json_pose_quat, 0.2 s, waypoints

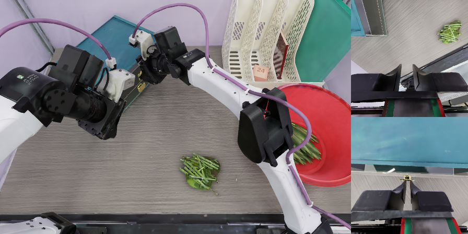R 494 122 124, 41 72 -56, 86 -51 -2, 12. L 250 186 205, 34 -23 -91, -54 -84 1, 30. Camera -7 4 707, 50 2 -86, 1 -100 -2
{"right": {"position": [0.494, 0.122, 0.124], "rotation": [0.240, -0.770, -0.433, -0.404], "gripper": 0.012}, "left": {"position": [0.250, 0.186, 0.205], "rotation": [0.063, 0.938, -0.275, 0.201], "gripper": 0.030}}

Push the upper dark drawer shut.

{"right": {"position": [0.501, 0.136, 0.133], "rotation": [0.231, -0.773, -0.420, -0.416]}}
